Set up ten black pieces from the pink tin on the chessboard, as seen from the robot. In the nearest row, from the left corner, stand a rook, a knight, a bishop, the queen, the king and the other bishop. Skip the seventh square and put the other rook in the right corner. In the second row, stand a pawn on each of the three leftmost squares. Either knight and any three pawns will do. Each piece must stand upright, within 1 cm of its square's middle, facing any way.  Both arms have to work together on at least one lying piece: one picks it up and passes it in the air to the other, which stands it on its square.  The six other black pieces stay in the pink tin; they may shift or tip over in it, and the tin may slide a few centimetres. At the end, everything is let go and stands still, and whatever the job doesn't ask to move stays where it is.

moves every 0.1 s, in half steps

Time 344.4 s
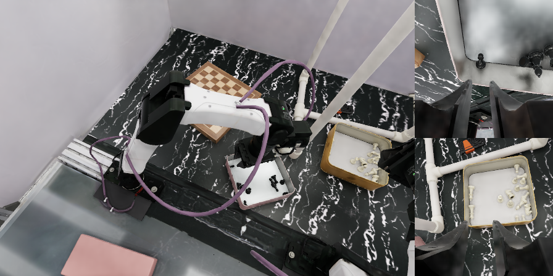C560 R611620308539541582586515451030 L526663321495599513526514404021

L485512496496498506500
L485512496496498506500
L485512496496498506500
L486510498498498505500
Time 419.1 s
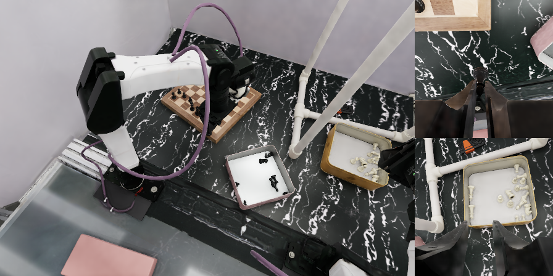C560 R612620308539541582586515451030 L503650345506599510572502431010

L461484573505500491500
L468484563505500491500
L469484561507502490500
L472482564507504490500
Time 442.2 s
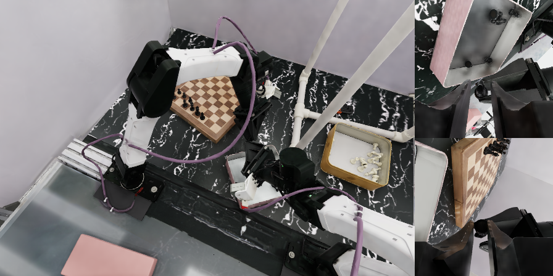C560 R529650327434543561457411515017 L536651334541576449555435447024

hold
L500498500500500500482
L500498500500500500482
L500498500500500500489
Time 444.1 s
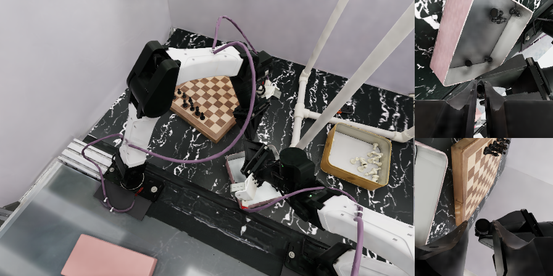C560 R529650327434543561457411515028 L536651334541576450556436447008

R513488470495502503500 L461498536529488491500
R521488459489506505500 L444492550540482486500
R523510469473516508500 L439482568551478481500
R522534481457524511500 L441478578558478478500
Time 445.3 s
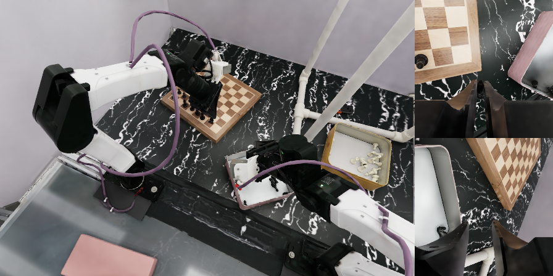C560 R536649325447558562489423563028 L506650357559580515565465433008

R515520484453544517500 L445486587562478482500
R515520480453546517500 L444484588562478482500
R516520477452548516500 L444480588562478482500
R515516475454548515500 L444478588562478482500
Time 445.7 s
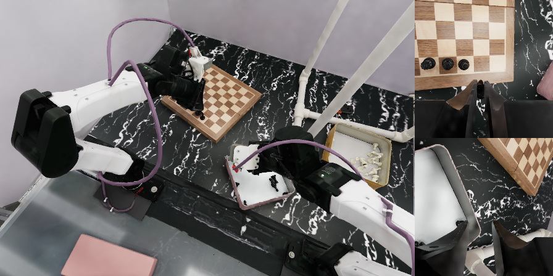C560 R538648324455566560509436576028 L495650367560570539571477433008

R516512473457550516500 L444474588564478481500
R516512468458550515500 L444472588565480483500
R517510466459552512500 L443468586567480482500
R515508466459552512500 L443464586567480482500
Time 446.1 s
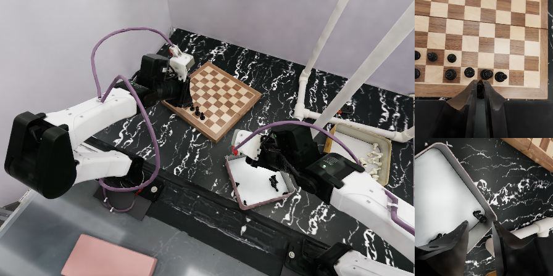C560 R540647322463573558531451581028 L485651376557555561577488438008

R517504466461554511500 L444464583569480481500
R518502463463556511500 L445460581569482481500
R517500461465556510500 L459480568560486483500
R517498461467556509500 L472494555555492486500
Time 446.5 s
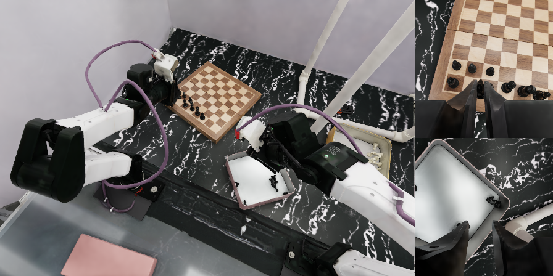C560 R541645319472579555554465577028 L475654386551538577584497446008

R514502469474542505500 L489492538543498489500
R513504472478536504500 L498492525535500490500
R510504473481532502500 L503480521533502491500
R509502476483530501500 L503488516529502491500
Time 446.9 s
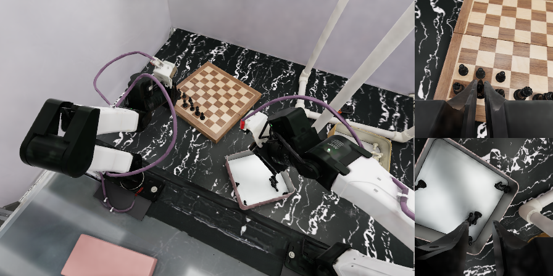C560 R543644316479583552567474569028 L475659389552531580584499446008

R507500481487526501500 L500502509522502494500
R506500484489522501500 L499498507519500493500
R505502487491516500500 L499486507522500494500
R504498485491520500500 L498478505519500493500
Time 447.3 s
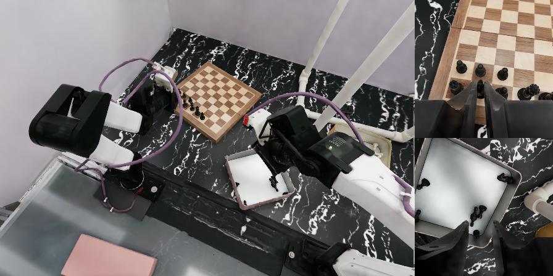C560 R544643314482584550574478564028 L475663389552530580584500446008

R504496485489522501500 L497474503517500494500
R505494482487526500500 L497474503515500495500
R507492481487528500500 L496478502514500496500
R506498484488524499500 L496480500514500496500
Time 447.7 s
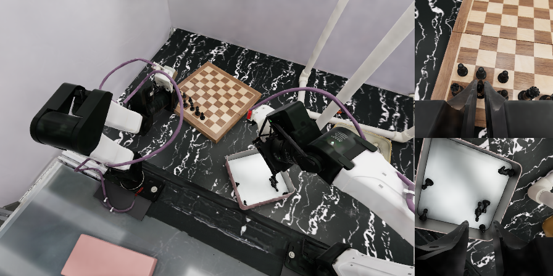C560 R544641313485586549580481557028 L475662390552527581584500446008

R507502486492516497500 L498482501512500497500
R504506489494510496500 L501484502510500498500
R503506492496506495500 L502484504508500498500
R501506493497504497500 L501490502
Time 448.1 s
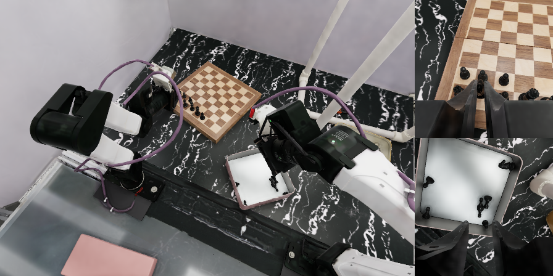C560 R545641312488587548583482553028 L474660390553523582584502446008

R500504496
R498504496
hold
hold
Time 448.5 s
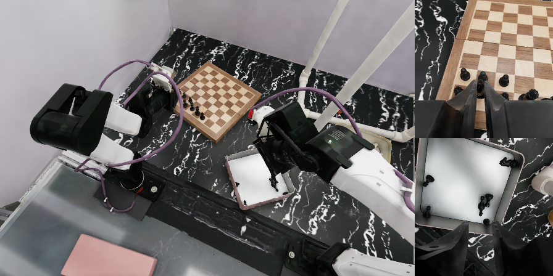C560 R545642311489588547583482552028 L474659390553522582584502446008

hold
hold
hold
hold
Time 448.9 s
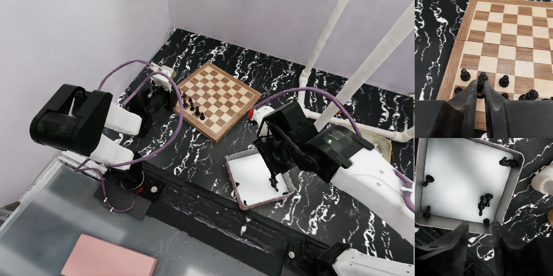C560 R545642311489588547583482552028 L474659390553522582584502446008

L499504498
L499504498
R509520505495506498513 L499510498496500500500
R518540509490512498513 L501514497494500501500
R526568514485520496509 L501520497492500502500
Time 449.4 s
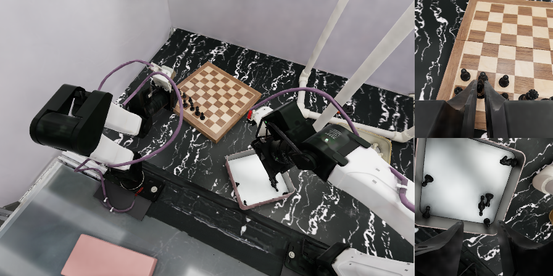C560 R545644312491589545584482551041 L474659390553522582584503446008

R534588517482526495500 L500526496490500502500
R539600517480528496500 L500530496487500501500
R529578511486522498500 L500530496487500501500
R522576510491516500493 L500526496490500502500
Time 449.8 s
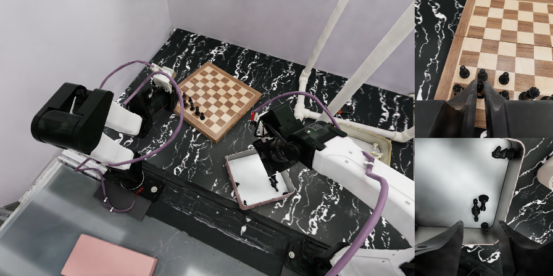C560 R550655314500593537589484543040 L474661390552524582584502446008

R515580509496510502493 L501522497490500502500
R519598509496508502495 L501522497492500502500
R518584505496508502500 L501520497492500502500
R510552507 L499518498492500502511
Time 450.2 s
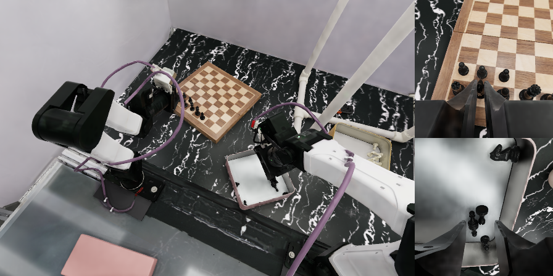C560 R552667314502594534590484540034 L474662389552525581584501446009

R502522508 L500512500494500501511
R501512506 L502512499494500501509
R505512497 L500510500
R506514495 L500510500
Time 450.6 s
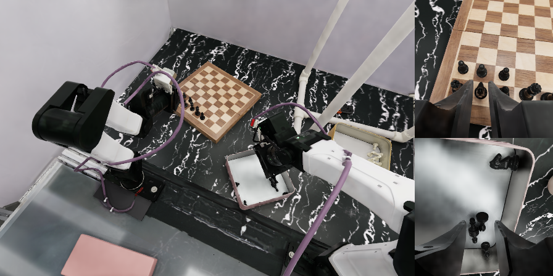C560 R552667316501593536591484539034 L474663389552526581584501446018

R507514492 L500508500
R507512492 L501506502
R503510492
R498504496
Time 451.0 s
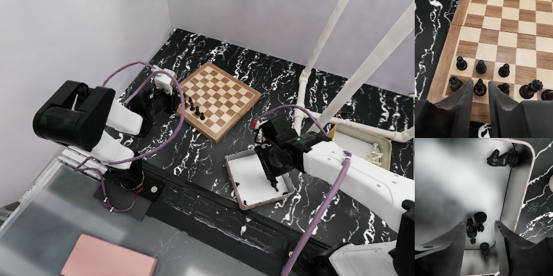C560 R553669315501594535591484538034 L474664389552529580584500446018

L502496504
L503476505507500497500
L502458508514500496500
L503432507514500496500
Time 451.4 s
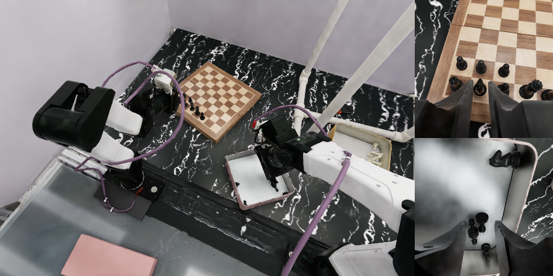C560 R552669315501594535591485538034 L474663389552528581584500446018

L505410506514500496500
L519408484512508503508
L532428461507516510508
L537466447498520514506
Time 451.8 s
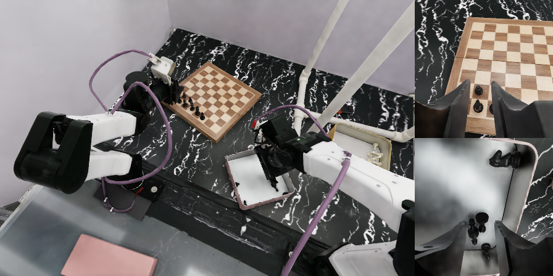C560 R552669315500594535591485538034 L478646387557517581581506442025

L541490437494522520500
L541498437495522522500
L543496436499522522500
L527494454502514519500
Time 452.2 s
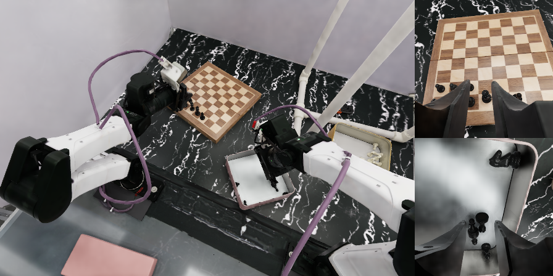C560 R552669315500594535591485538034 L486644377567522571571511430026

L518492467503510516500
L512494474503506516500
L515488475504506514500
L516484477507506510500
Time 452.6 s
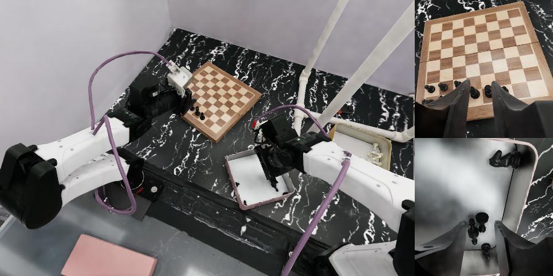C560 R552669315500594535591485538034 L490643371570526566565516425026

L510484484506504508500
L506486489506502508500
L505486491506502508500
L507482490507502506500
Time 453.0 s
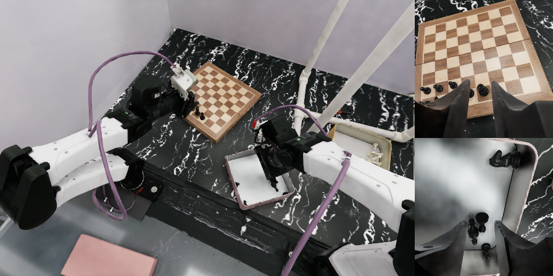C560 R552669315500594535591485538034 L492643369572528564561519423026

L507482492507502506500
L506482493506502504500
L504482498506500504500
L499484503507498501500
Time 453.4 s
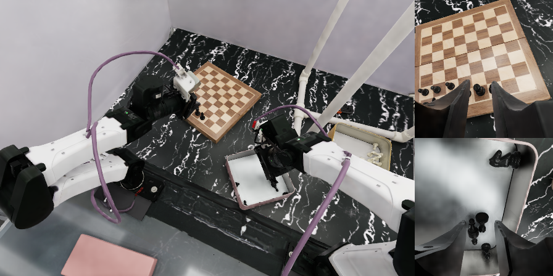C560 R552669315500594535591485538034 L493642367573530562559520422026

L499486503507498501500
L497486503506498499500
L497486503506496499500
L499486503506496499500
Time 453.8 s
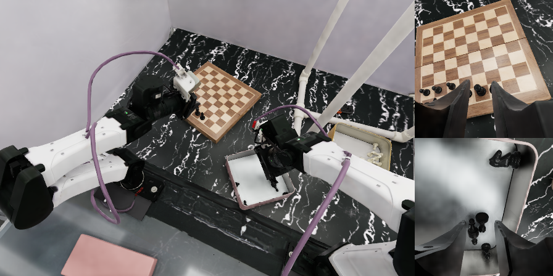C560 R552669315500594535591485538034 L493641367572529563559521422026

L499488503
L500492504
L498494505
L500494504
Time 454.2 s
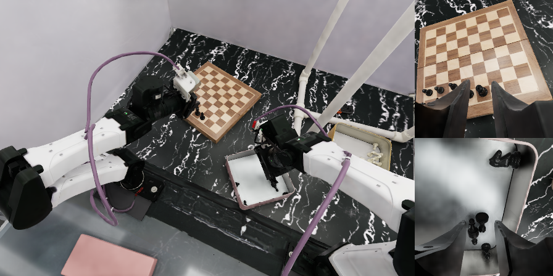C560 R552669315500594535591485538034 L493641367572528564560522423026

L501494502
hold
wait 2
R502504499
R503510501
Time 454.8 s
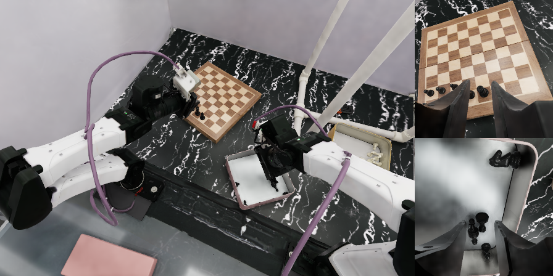C560 R552669315501594535591485538034 L493640368571528564560523423026

R504516500
R503520503
R502520508
R501522513
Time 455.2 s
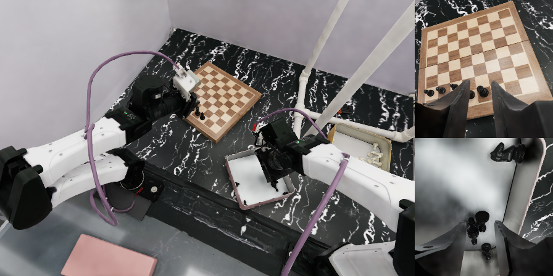C560 R553671314501594534591485538034 L493640368571528564560523423026

R500522515
R502526514
R501524513
R501518513
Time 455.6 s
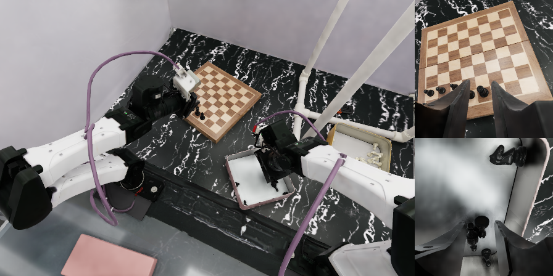C560 R554673314501594534591485538034 L493640368571528564560523423026

R499512512
R499508512
R500508509
R500508509
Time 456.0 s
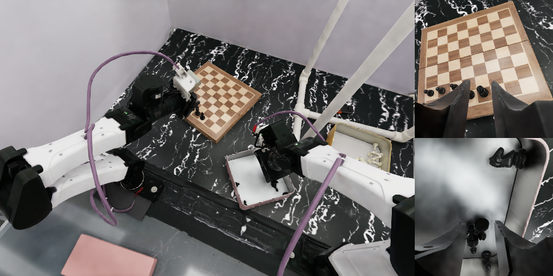C560 R553674315501594535591485538034 L493640367571528564560523423026

R500508509
R500506504
hold
hold
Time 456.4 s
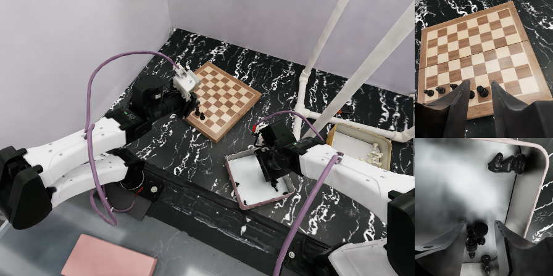C560 R554675316501594535591485538034 L493640367571528564560523423026

hold
hold
hold
R499500498498498501489
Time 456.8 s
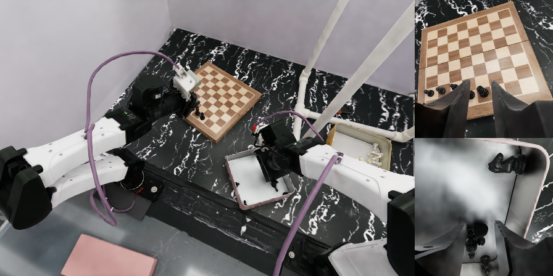C560 R554675316501594535591485538033 L493640368571528564560523423026

R501498497497496499489
R501498497499496498492
R502498495
R502498495
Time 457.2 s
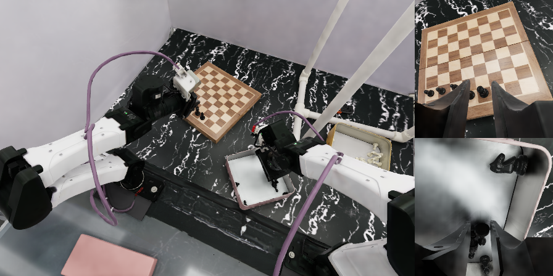C560 R553675316500594535591485540024 L493640368571528564560523423026

R502498495
R502498495500500500487
R502498495500500500487
R503498497500500500490
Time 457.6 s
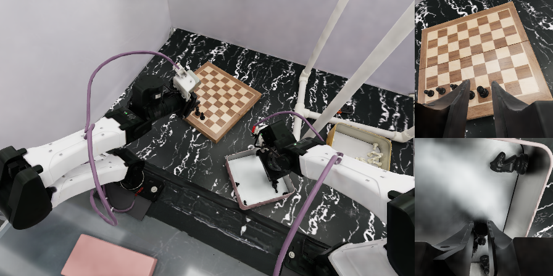C560 R554675315500594535591485540017 L493640368571528564560523423026

R501498497500500500494
R501498497500500500494
R501498497500500500494
R501498497500500500504
hold
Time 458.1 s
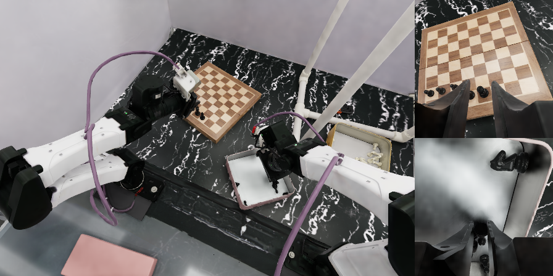C560 R554675315500594535591485540017 L493640368571528564560523423026

hold
hold
R499484503
R498472505
R497442512
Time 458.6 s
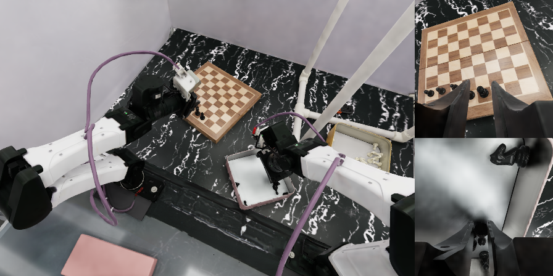C560 R554674314501594533590485540017 L493640368571528564560523423026

R493416523
R491418528
R492416530503502503500
R492420526499504503500
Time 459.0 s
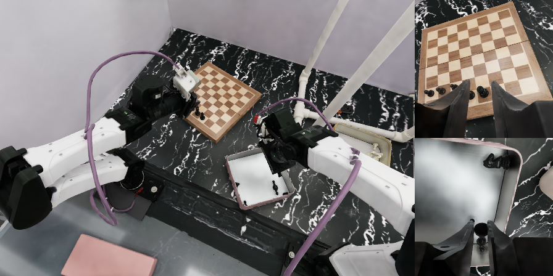C560 R553662317500593536591485540017 L493640368571528564560523423026

R490424527497506503500
R477436546497512508500
R468458555492520510500
R459472568491526513500
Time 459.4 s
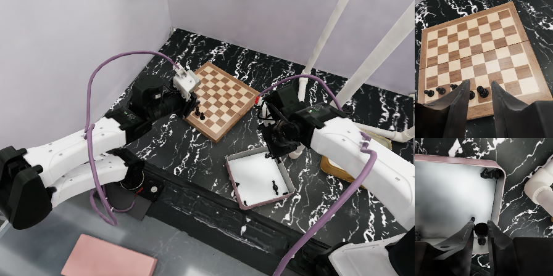C560 R550651325498593537592487536017 L493640368571528564560523423026

R452486573488534517500
R449492575490540520500
R452496564491538519500
R455502556491542524500
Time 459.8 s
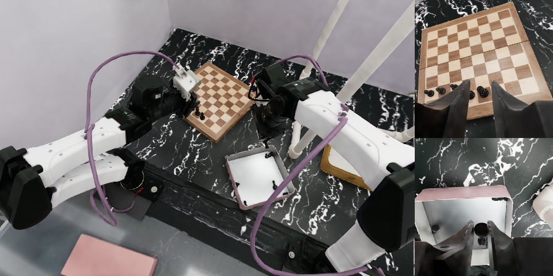C560 R542650336497594534597495523017 L493640368571528564560523423026

R458504548490546527500
R458504548491552528500
R459504545489556529500
R461506540487556530500
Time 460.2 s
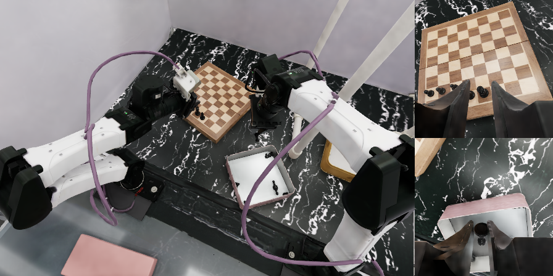C560 R537649342493595531600507502017 L493640368571528564560523423026

R460504538487558530500
R461504540487558530500 L514504487503502501500
R462504542487558530500 L526506475505504502500
R464504541487554530500 L543508454512506501500
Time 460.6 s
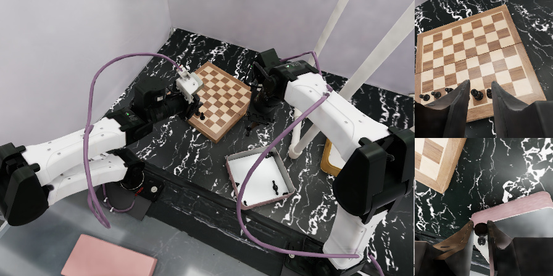C560 R533649346488595529595519477017 L497639364574526562557524421026

R468506541488552527500 L545512444513502500500
R474504534489544523500 L533520452513496500500
R473504537489542523500 L526518457513492499500
R475504536490540520500 L522516468514488496500
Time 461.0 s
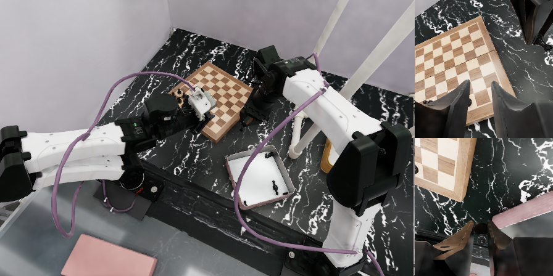C560 R530649350485595527587526458017 L506639353579521557550530419026

R477504535490538520500 L521514470513488494500
R482506528491530515500 L512516483509488496500
R483506530490532516500 L509514500506486495500
R482506533490534516500 L510508508506488495500
